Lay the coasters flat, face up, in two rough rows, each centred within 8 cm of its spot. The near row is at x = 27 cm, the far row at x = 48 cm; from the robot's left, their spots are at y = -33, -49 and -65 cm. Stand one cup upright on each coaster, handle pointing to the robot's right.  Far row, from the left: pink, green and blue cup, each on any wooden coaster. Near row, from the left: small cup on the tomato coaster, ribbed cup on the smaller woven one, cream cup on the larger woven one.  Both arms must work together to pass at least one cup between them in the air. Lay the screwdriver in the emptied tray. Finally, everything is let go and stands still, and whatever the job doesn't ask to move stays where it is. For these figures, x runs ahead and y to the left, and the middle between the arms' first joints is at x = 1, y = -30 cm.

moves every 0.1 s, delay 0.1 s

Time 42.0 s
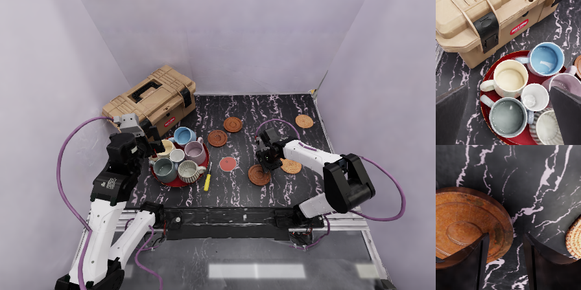C559 R556710340492598519593501537039 L430642343484536592598494519092

R501506498497501500493
R501505498498501499484
R502505499498501499488
R503505499498500498482
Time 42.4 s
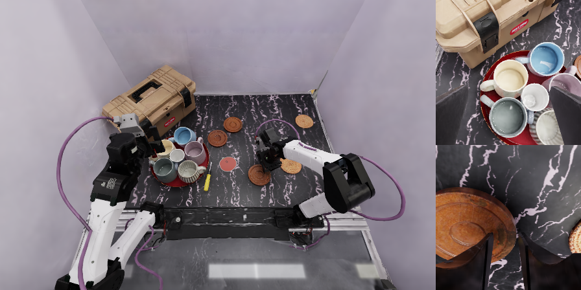C559 R556710339490598518593503536027 L430642343484536592598494519092

R504505499498500498487
R503505499498500498485
R502505497498500499492
R501505497498499500488
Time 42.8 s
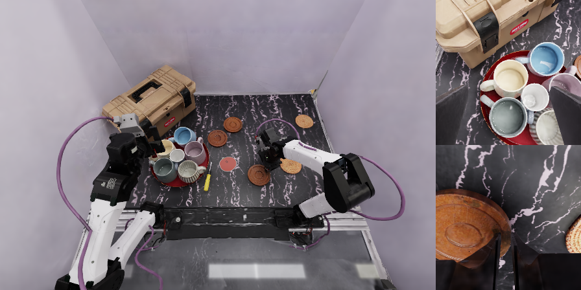C559 R556710340492598519594501535012 L430642343484536592598494519092

R500506497497499500490
R500502497497499500490
R500499497497499500490
R500492497
R500485498
R499478498
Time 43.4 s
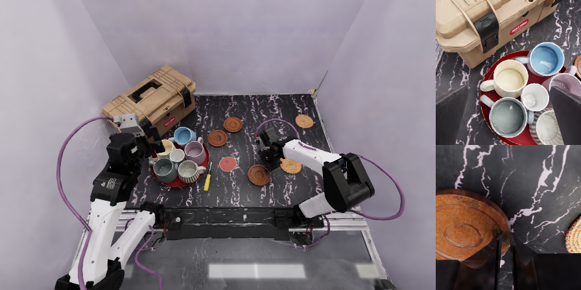C559 R556710340493598519594500535011 L430642343484536592598494519092

R499471499
R498470502
R498473502
R498478501
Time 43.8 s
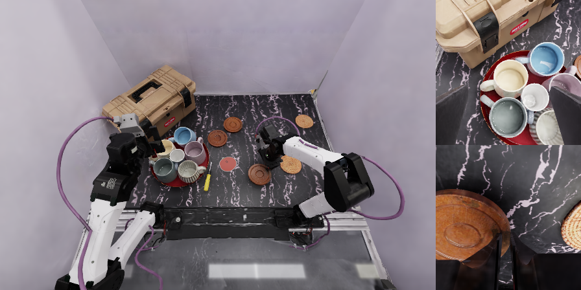C559 R557706339494599516594500535011 L430642343484536592598494519092

R498482501
R498483502502499503490
R497484503503499503490
R497484504503499503490
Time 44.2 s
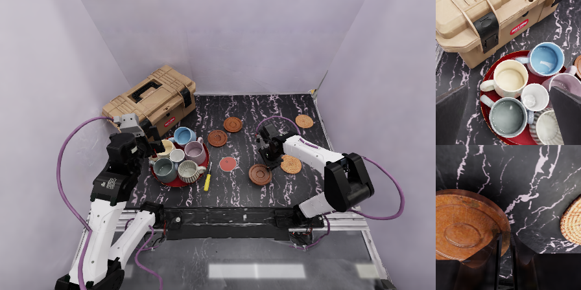C559 R557705339495599514594500535011 L430642343484536592598494519092

R496484504503499503490
R497485504503499503490
R497489503502499502490
R499495500
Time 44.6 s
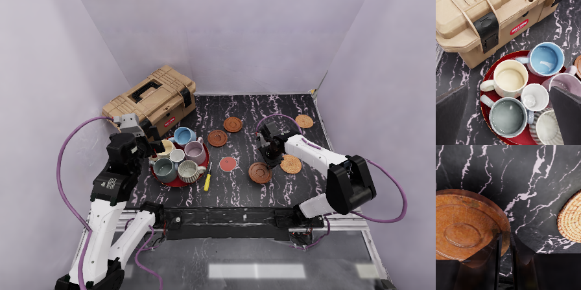C559 R556701340493598517593500536011 L430642343484536592598494519092

hold
R500502499
R500502500
R500502500
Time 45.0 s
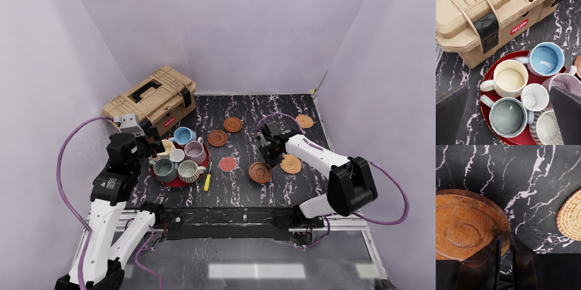C559 R556700340493598517593501536011 L430642343484536592598494519092

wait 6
R500501508500502500490
R501501516
R501499534500505500490
R503497551501508501490
R504495567502510501490
R505495573501511500490
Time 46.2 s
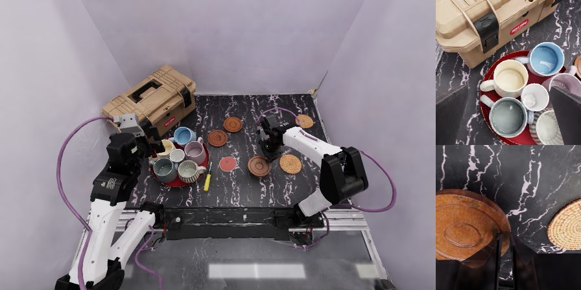C559 R556701350494598517595501531011 L430642343484536592598494519092

R506495575500512500490
R506495574499512500490
R508495569498513499490
R508495565497513499490
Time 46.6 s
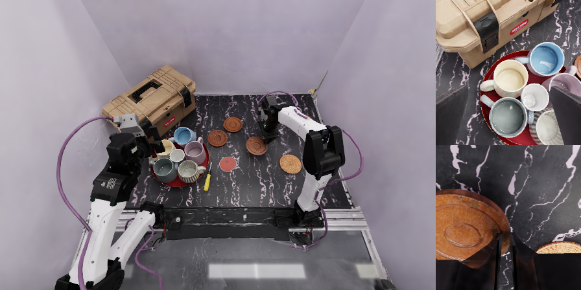C559 R557699377495598520598501520011 L430642343484536592598494519092

R507497552496512499490
R507499540496511499490
R507507521495509499490
R507513510495507498490
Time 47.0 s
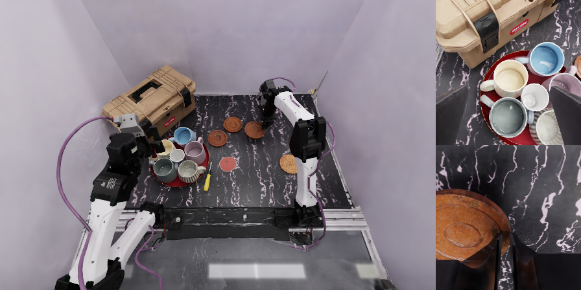C559 R557699398495597522599502511011 L430642343484536592598494519092

R507520500495505498490
R506523498496504498490
R505521498498504498490
R505521499499504499490
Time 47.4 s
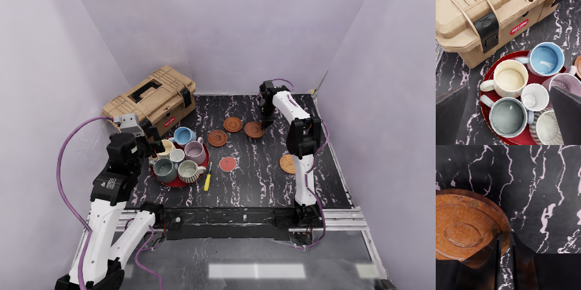C559 R557703399496598519600502508011 L430642343484536592598494519092

R505521499499503499490
R505519501500503499490
R504515502501503499490
R504512501500503499490
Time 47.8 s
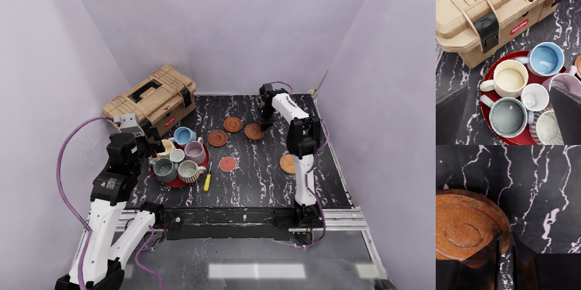C559 R558707399496598518600502508011 L430642343484536592598494519092

R504509501500503499518
R504506501500503499518
R504506500500503499516
R504506500500503498500
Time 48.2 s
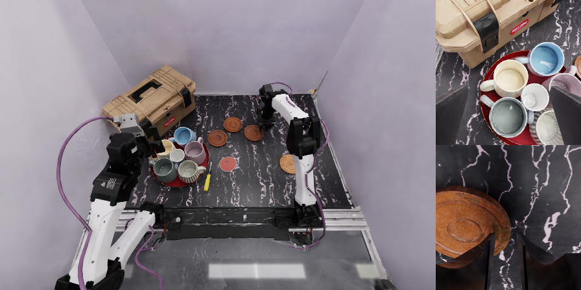C559 R558708399496598518600502507027 L430642343484536592598494519092

R504506499
R504505499
R503504499
R502502499
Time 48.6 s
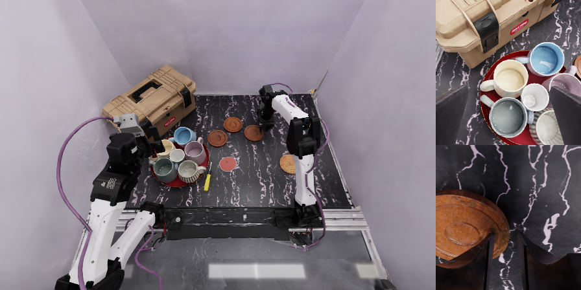C559 R558709399497598519600502505027 L430642343484536592598494519092

R501501499
hold
hold
hold
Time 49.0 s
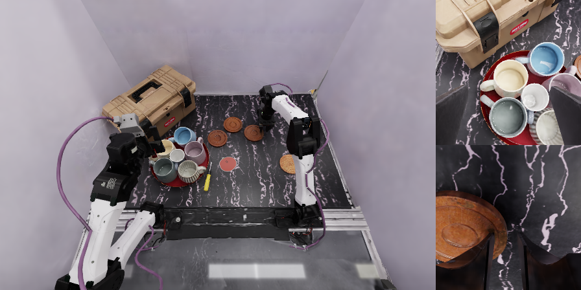C559 R559709399499598519600501505027 L430642343484536592598494519092

R499494503
R498488506
R498473508
R498457509501499501500
R503449510504501501500
R508448509506502501500
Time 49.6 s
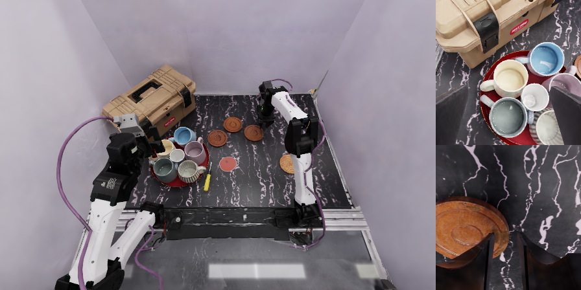C559 R558701404498597522600501505027 L430642343484536592598494519092

R523462519512506502500
R535473531517510502500
R554482533519515501512
R568479535521519500512
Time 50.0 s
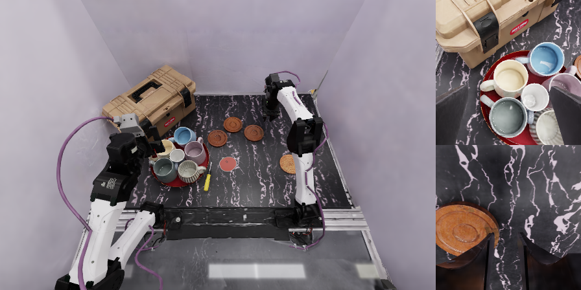C559 R567700409499596528600502496030 L430642343484536592598494519092

R576473534523522498521
R579469535524523497513
R578472534524523495521
R577475533523523495513
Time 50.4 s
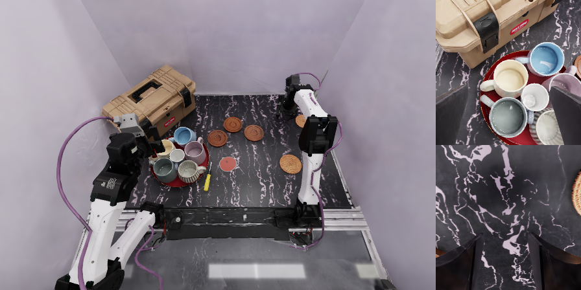C559 R589701415508592538597501475052 L430642343484536592598494519092

R576479530520523493521
R575480528519523492512
R568485525515521492509
R561491524513519492500
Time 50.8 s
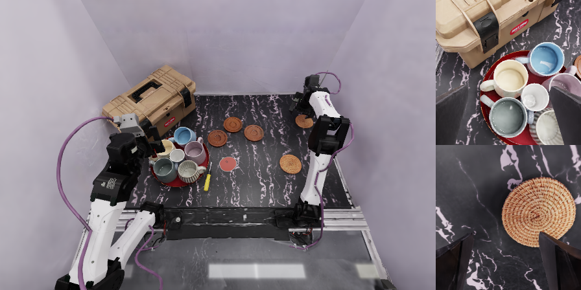C559 R613701420524586546588500453074 L430642343484536592598494519092

R546494522510514494500
R533493518509510495500
R519487515508506496500
R510482515508503496500
